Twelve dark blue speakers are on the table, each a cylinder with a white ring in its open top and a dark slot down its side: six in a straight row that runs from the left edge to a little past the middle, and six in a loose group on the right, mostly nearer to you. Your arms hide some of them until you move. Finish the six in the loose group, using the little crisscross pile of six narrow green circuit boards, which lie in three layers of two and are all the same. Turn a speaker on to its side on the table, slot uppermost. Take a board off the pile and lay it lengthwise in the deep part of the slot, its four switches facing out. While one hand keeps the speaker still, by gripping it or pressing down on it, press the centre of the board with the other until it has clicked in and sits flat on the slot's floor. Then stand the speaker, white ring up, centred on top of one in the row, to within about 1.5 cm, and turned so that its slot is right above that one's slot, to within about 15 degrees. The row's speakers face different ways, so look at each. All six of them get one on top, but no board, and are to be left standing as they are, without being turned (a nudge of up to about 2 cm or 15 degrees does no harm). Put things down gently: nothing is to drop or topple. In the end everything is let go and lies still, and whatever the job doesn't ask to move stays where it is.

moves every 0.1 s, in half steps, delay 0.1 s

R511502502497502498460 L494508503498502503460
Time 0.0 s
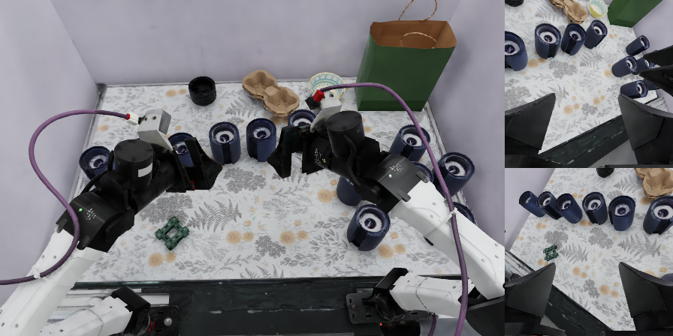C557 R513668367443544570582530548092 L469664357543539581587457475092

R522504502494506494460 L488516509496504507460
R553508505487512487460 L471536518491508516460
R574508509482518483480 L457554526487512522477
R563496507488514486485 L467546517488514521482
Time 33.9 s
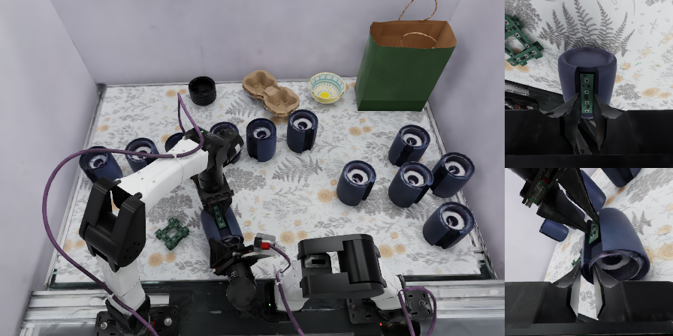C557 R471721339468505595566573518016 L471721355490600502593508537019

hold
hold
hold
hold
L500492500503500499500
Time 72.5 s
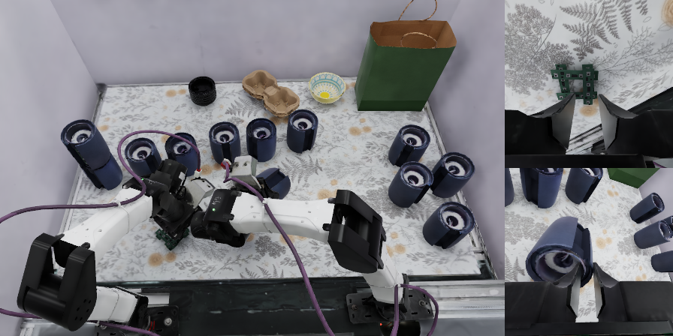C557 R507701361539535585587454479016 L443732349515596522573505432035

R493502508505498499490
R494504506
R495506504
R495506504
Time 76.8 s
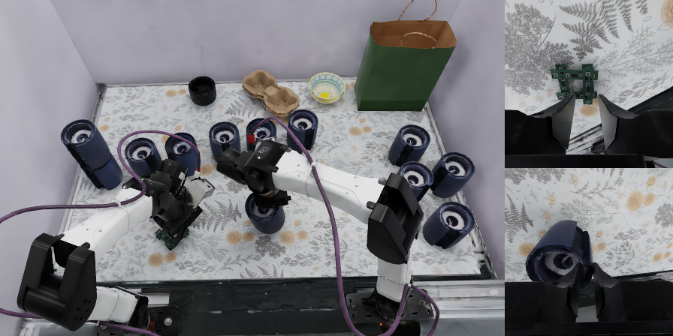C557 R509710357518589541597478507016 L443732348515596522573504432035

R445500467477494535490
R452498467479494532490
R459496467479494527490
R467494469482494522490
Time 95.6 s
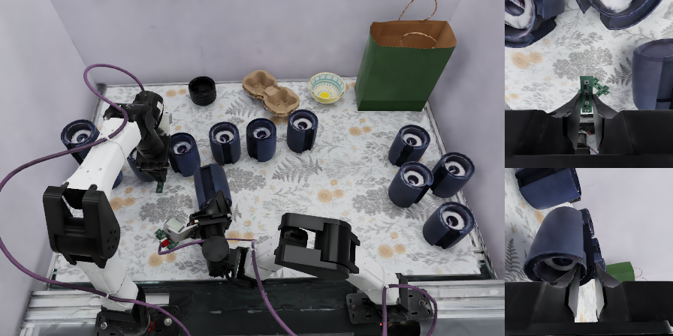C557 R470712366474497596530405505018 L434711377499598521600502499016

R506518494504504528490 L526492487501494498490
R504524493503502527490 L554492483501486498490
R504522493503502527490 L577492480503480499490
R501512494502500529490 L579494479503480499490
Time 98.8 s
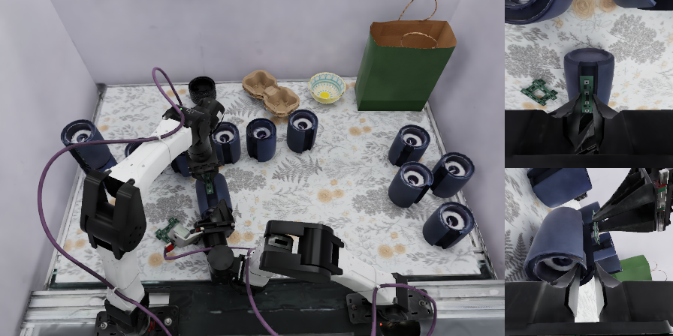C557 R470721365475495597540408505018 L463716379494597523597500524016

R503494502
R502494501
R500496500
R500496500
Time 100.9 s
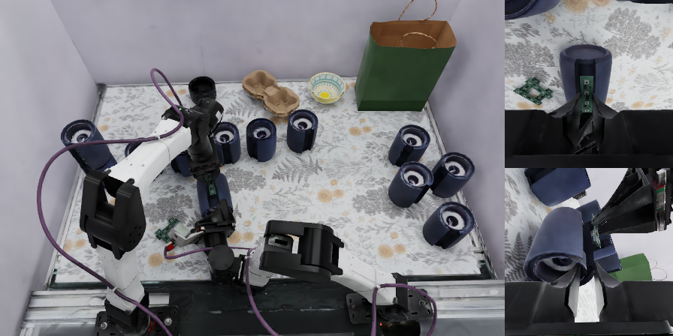C557 R471721365476495597540409505018 L465716378499598520597496523016

L501508503
L500508500
L500512500
L501516498495500501490
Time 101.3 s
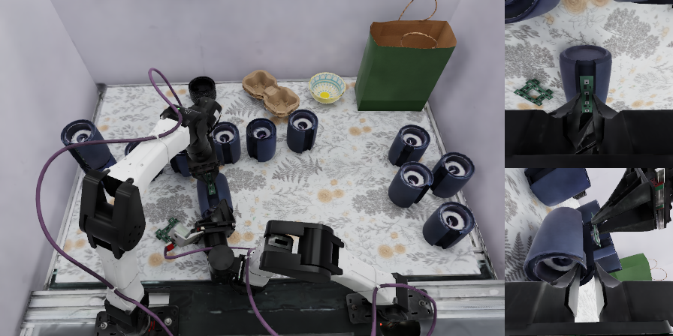C557 R471721365476495597540409505018 L465716378501598520597494522016

L500520500494500503490
L500522500494498503490
L500518500495498504490
L500514500496498502490
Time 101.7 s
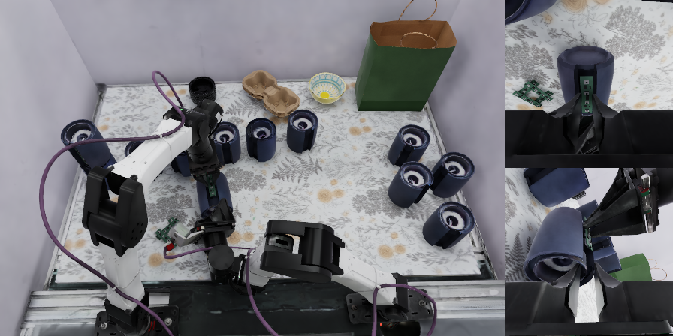C557 R471720365476494597541409505018 L465719378500599517597496522016

L500508500
L500506500
L498504499
hold
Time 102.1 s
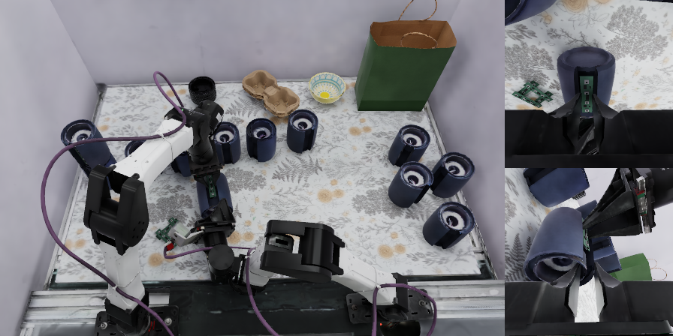C557 R471720365476494597541409505018 L465720378500599516597496522016

hold
hold
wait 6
L501500498500500500514
L501500498500500500506
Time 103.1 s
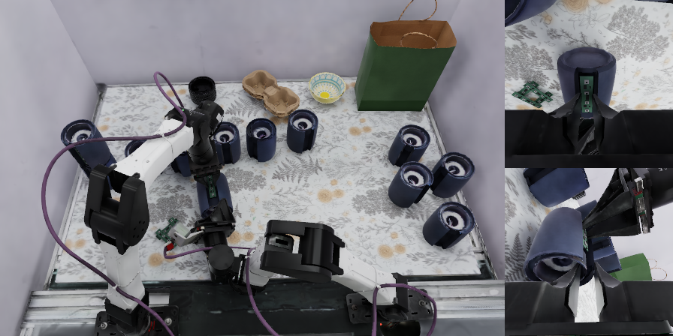C557 R471720365476494597541409505018 L465721378500599516597497522016

L501500498500500500505
hold
hold
hold
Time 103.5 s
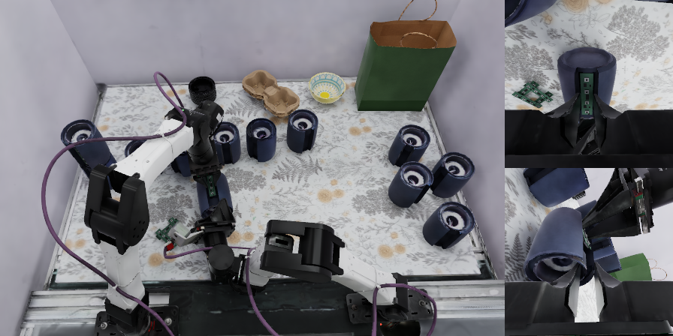C557 R471720365476494597541409505018 L465721378500599516597497522019

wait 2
L501492498
L500486500503500499500
L502476501506500497500
L502466501509500496500
L502460501510500494500
L502456501512500495500
L500456500512500495500
L502458501512500495500
L499458502510500494500
L499458502510500494500
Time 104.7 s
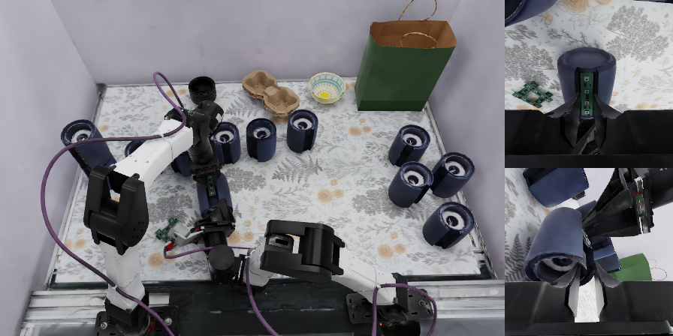C557 R471720365476494597541409505018 L465721378500599516597496522019

L502458501510500494500
L502458501509500496500
R500504500 L502462501509500496500
R500506500 L501470503508500498500
R500506500 L501488503503500499479
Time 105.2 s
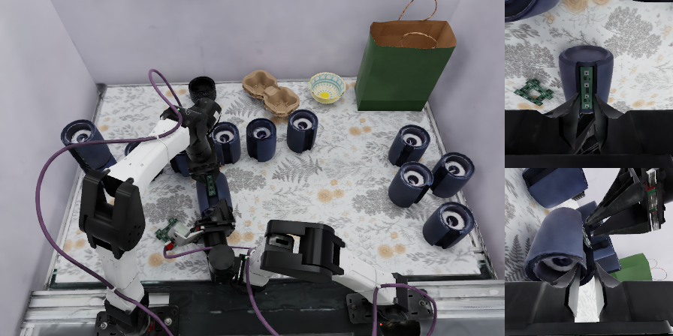C557 R471720365476494597541409505018 L465715378502598522597493522021

R500506500 L502506504499500502479
R500504500 L501512505497500501488
L501512505
L501512505
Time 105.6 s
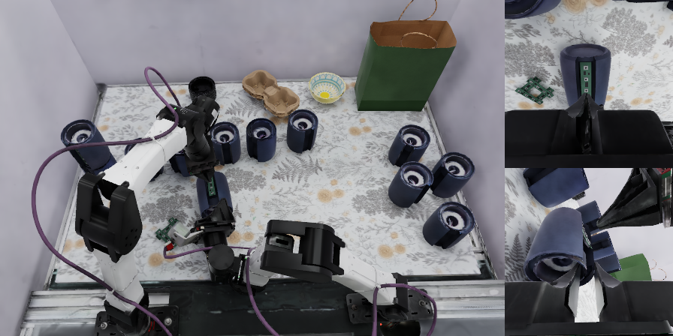C557 R471720365476494597541409505018 L465714378502598522597493522000

L502512504
L502522504495500501500
L501528503494500503500
L500534500491500504500
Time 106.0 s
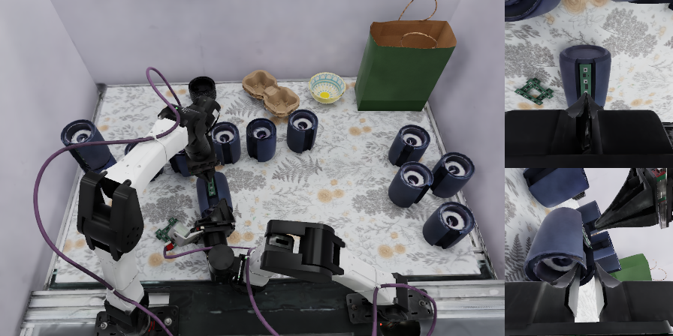C557 R471720365476494597541409505018 L465716378501598520597494522000

L500534500491500504500
L500534500494500503500
L500532500494500503500
L500530500
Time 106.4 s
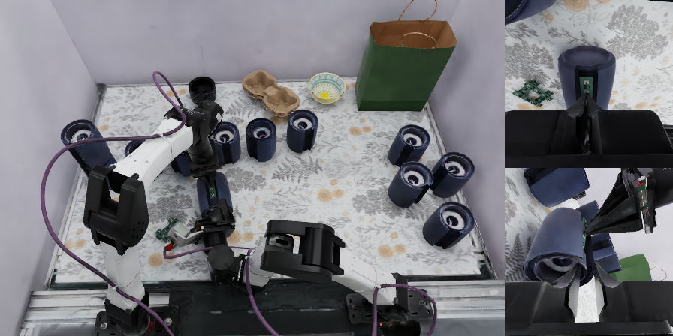C557 R471720365476495597540409505018 L465720378500599516597496522000

L498536499495500501500
L498532499
L498530499
L499528497
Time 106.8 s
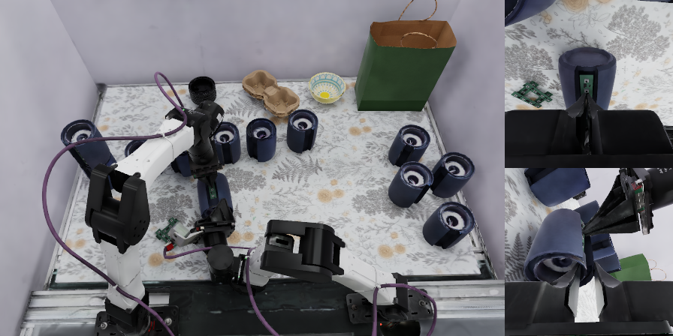C557 R471721365476495597540408505018 L465722378500599515597497522000

L498522496
L498522496
L498522496
L498512496499500502500
L498502496502500501500
L499480497505500499500
L499460497511500497500
L498444499515500495518
L498428499518500492518
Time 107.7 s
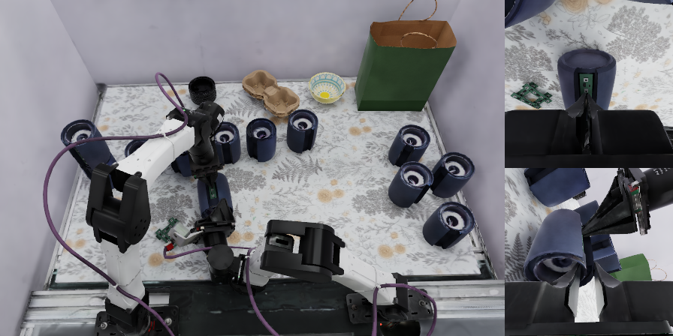C557 R471720365476495597541409505018 L465722378500599515597497522002

L497424498521500492516
L497426498518500492500
R499506502 L498440496516500493500
R499506502 L498454496512500495500
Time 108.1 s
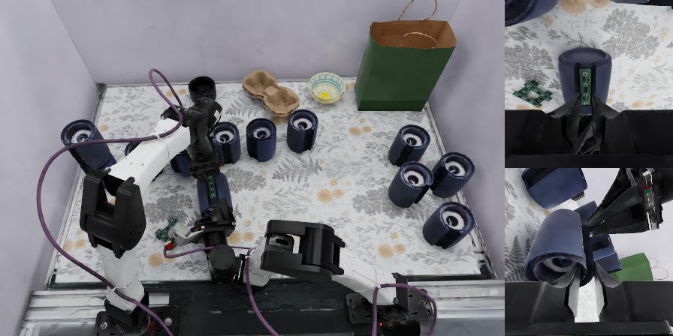C557 R471720365476494597543410505018 L465717379502598520597493522017

R500506500 L499462495509500496500
R498506499 L499462495509500496500
R498506499 L498462496509500496500
R500506500 L498464496509500496500
R499506502 L498466496508500498500
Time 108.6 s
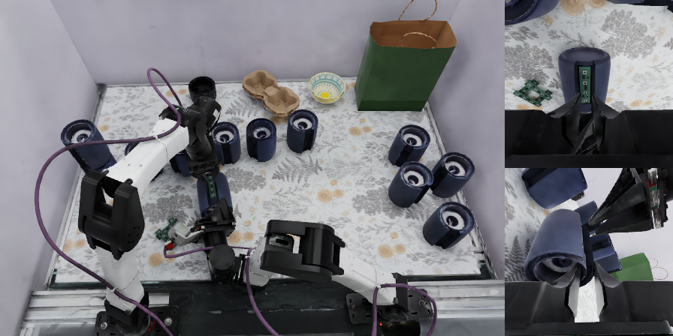C557 R471720365476494597542410505018 L465714379503597522597492522017

R500506500 L499476497
R500506500 L499492497
L497504498
L497506498
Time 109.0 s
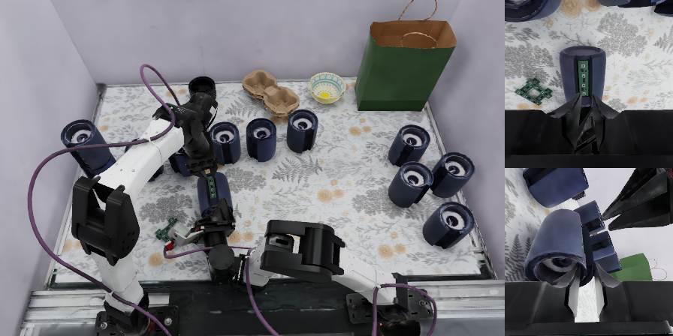C557 R471720365476494597541409505018 L465711379504596526597490522017

L497506498
L498506499
L500504500
L499504502
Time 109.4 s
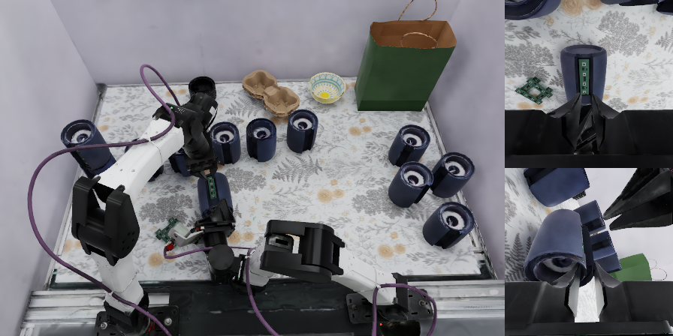C557 R471721365476495597541409505018 L465711378504597525597490522017

L499504502
L500504504
L500504504
L500504504
L490494506500498500517
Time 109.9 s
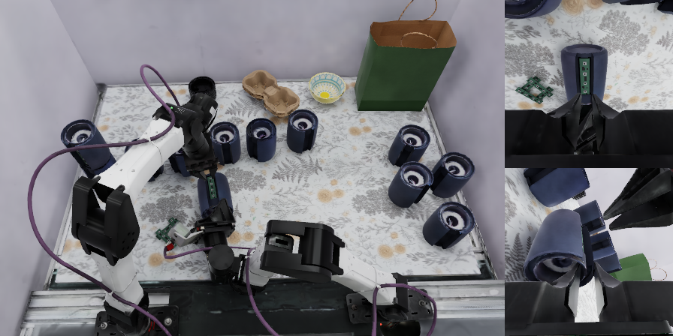C557 R471721365476495597541409505018 L465711378504597525597491522017

L481484505499498502517
L454472503501496503511
L431462503501494505500
L426466500503494506500
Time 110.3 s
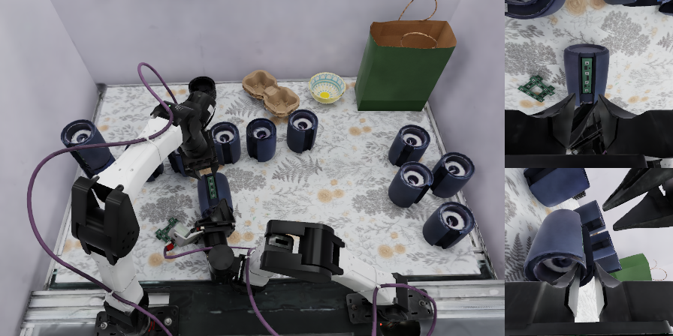C557 R471721365476495597540409505018 L463710378503597524597491524034

R500488500 L418468493505498508500
R500478500 L417470488508500507500
R500470500 L415472482510502506500
R500450500 L407482480507500509500
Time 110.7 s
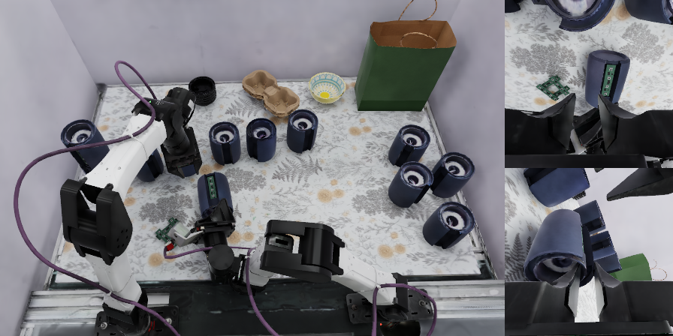C557 R471721365476495597540409505018 L451708379498597523595495529034

R500430500 L411490485505502508500
R503416499497508501490 L430492493505504508500
R506406497496514507490 L445494495503504506500
R511412493491520511490 L470490496504506505500
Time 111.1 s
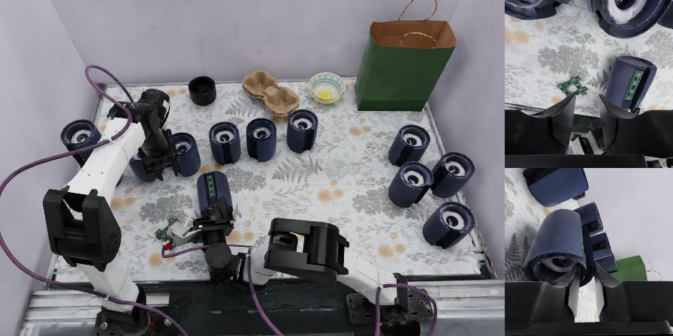C557 R471717365476496597536407506018 L438708377494597523594498533034

R516420493487524513490 L484488495505508503500
R517430491486526512490 L491488495506508501500
R517436487486524512490 L491488495506506501500
R520442486487524513490 L491488495506504501500
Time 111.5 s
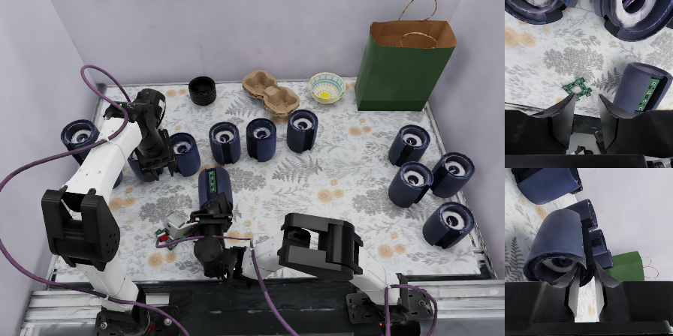C557 R471712365482502598537407509018 L436708377493597523595499532034

R524448486488524512490 L491488495506504501500
R529448487491526511490 L492490498506504501500
R535446488493528512490 L495492501
R538440487496530511490 L498498503
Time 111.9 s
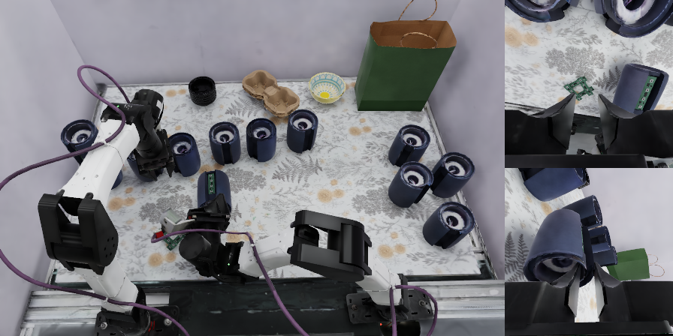C557 R471712364484511598537409516018 L436706376493597525595499530034

R541434489497532512490 L501504503
R541428489500532512490 L501504503
R546426490503532511490 L502504501
R548424489504532509490
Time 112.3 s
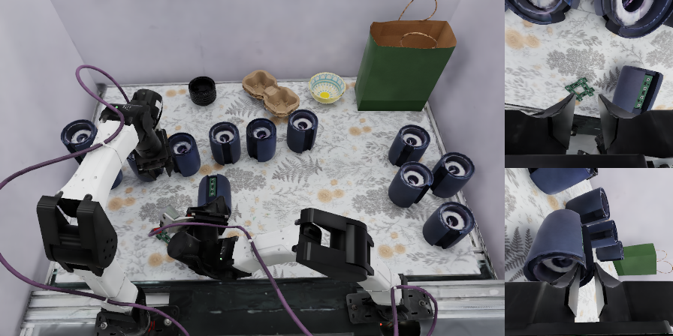C557 R471714363488519597540411522018 L435706376493596526596499530034

R551422488505532508490
R550420490506532506490
R552420491509532505490
R555426493511530502490
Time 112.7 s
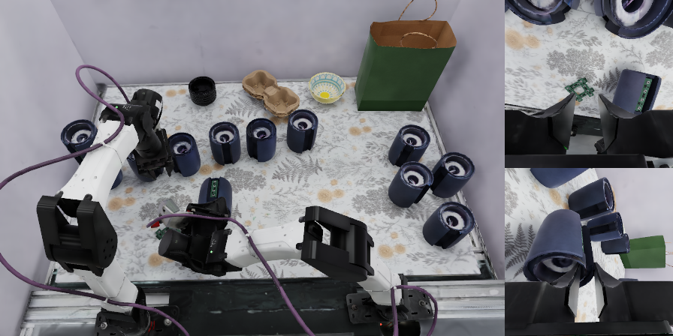C557 R471712362493527596545415527018 L435706377493596526596499530034

R560434493512530495490
R563442495511530493490
R562442497511530490490
R561446499512530488490
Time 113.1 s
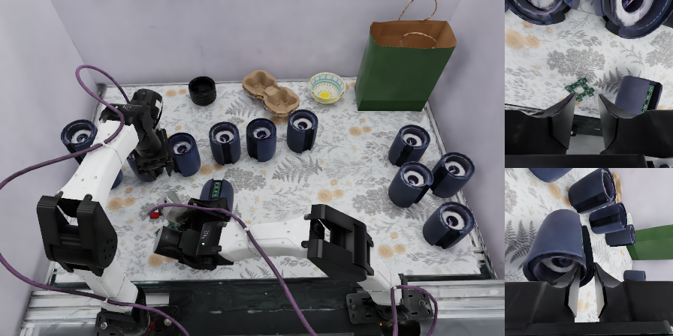C557 R473709360498535594552420531018 L435706377493596526596499530034

R564452501511530486490
R572452503509532484490
R577450504505534484490
R583446505501538487490
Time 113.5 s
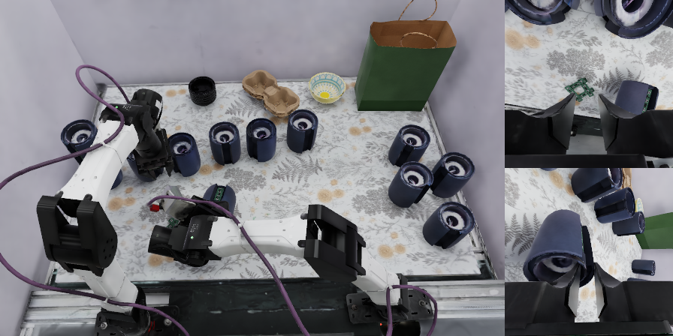C557 R474710357505544589559426534018 L435706377493596526596499530034

R593444508495540488490
R604446513493542489490
R611448512488542488490
R611452512487540487490
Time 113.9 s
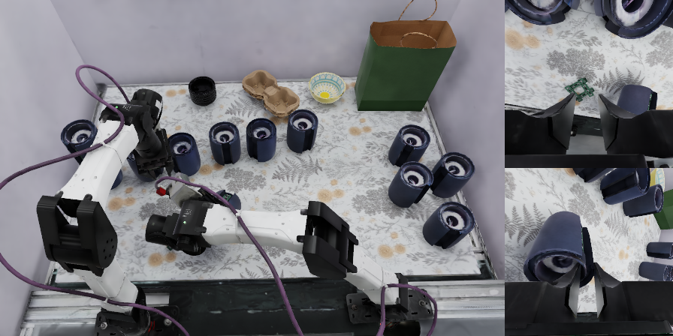C557 R478709355513559580571438534018 L435706377493596526596499530034

R610454511484540491490
R607454512484538495490
R605448511482538499490
R605440511482536503490
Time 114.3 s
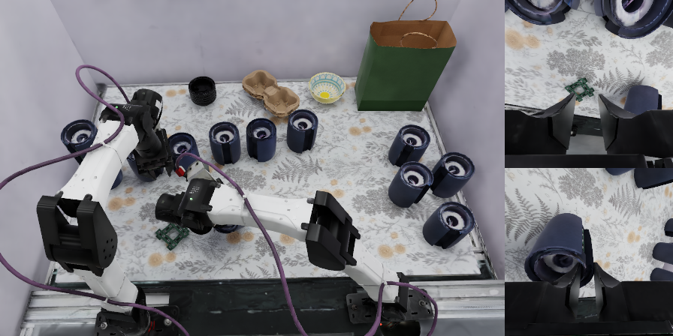C557 R485712356521573565580449530017 L435706377493596526596499530034

R609436508480536507490
R610436507480536507490
R611440505479536508490
R606450505479536508490
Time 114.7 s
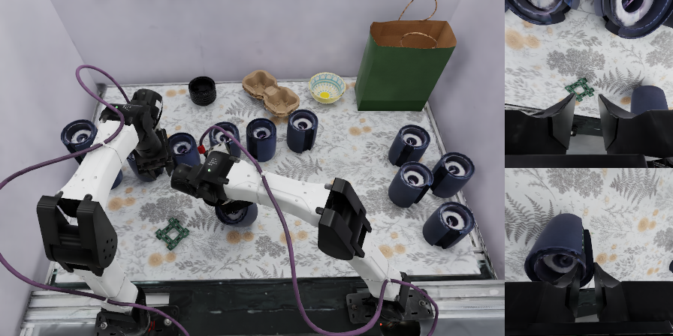C557 R490710360519584550591466523017 L435706377493596526596499530034

R602460500476538509490
R593468499475538511490
R583470498474540513490
R574474497473542514490
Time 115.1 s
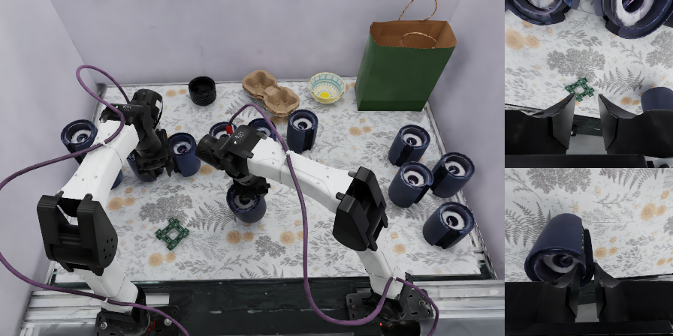C557 R499708364515593533598481509017 L435706377493596526596499530034

R569478494471544513490
R561486487473542507490
R554490479474536501490
R548494470477528496490
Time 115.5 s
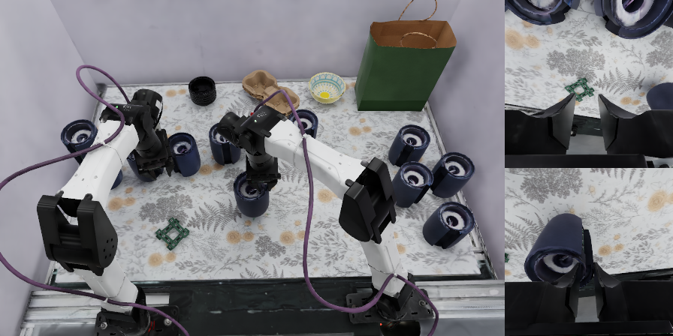C557 R502709368509597523600492495017 L435706377493596526596499530034

R544498465476522493490
R541502462478518490490
R543508463479516488490
R545514466479514485490
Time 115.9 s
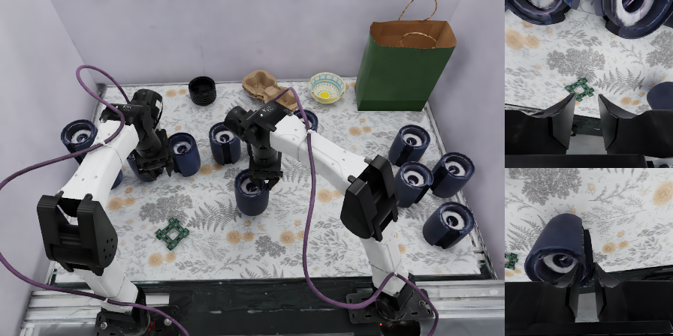C557 R503709369506598518599496488017 L435706377493596526595499530034

R545514466480512483490
R544508468482512483490
R543506467484510484490
R541506466484510484490
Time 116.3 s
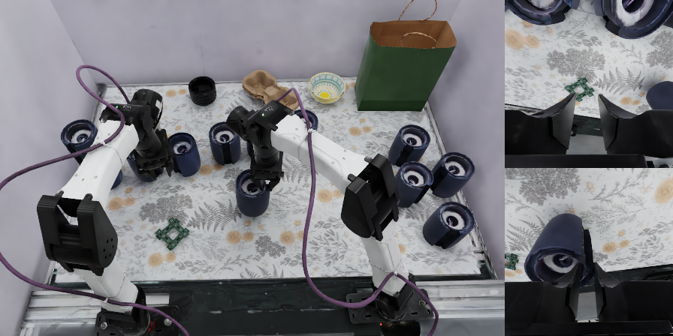C557 R503710369505599516599497487017 L435706377493596526595499530034

R542506464483510481490
R542504464483510481490
R541502466485508482490
R540502468485506482490
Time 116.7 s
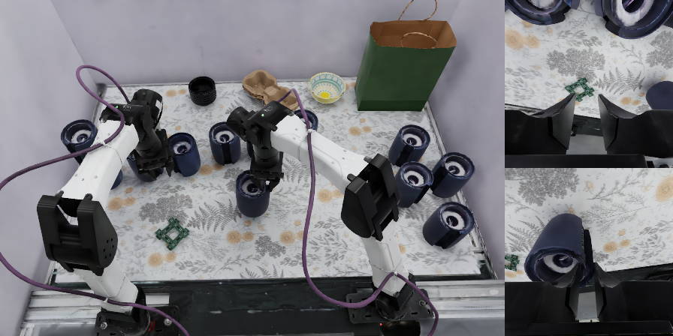C557 R503711368506599515599496485017 L435706377493596526595499530034

R536502470486504485490
R530500476489502487490
R525500482492500490490
R517500487495498492490
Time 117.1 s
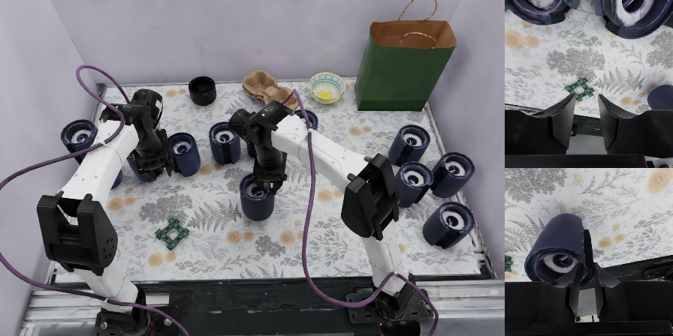C557 R507711366511599510598491482017 L435706377493596526595499530034

R510500492496498495490
R505498496
hold
hold
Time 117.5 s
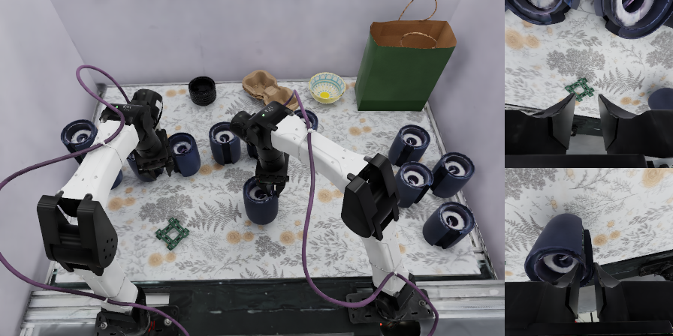C557 R508711364513599508598489482017 L435706377493596526595499530034

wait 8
R499506502508500502490
R498514503515500502490
R499520502519500504490
R499516502525500505490
R494500503523500509490
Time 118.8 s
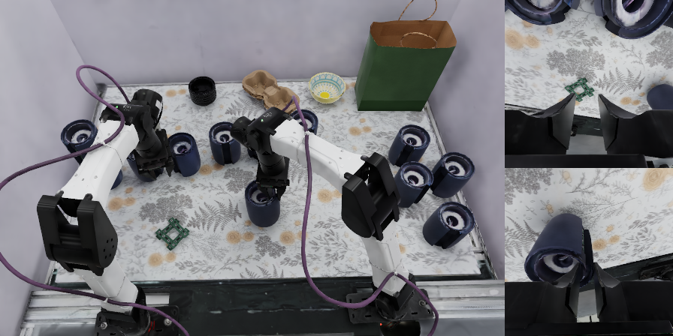C557 R509716364515598509598486483017 L435706377493596526595499530034

R488496505522500510490
R489502507516502509490
R491506507514502508490
R491504507512502507490
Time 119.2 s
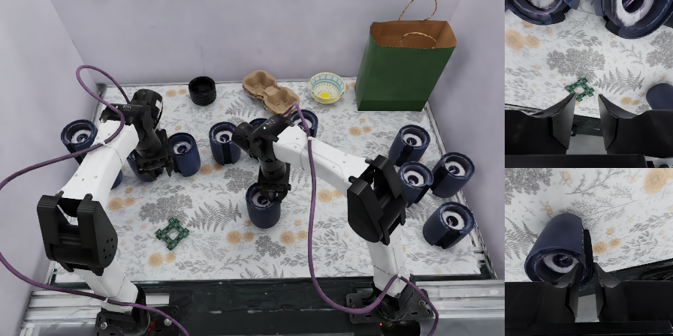C557 R510717364514598514598489484017 L435706377493596526595499530034

R490502508511502504490
R490502508511502504490
R490502508511502504490
R490502508511502504519
R490502508511502504519
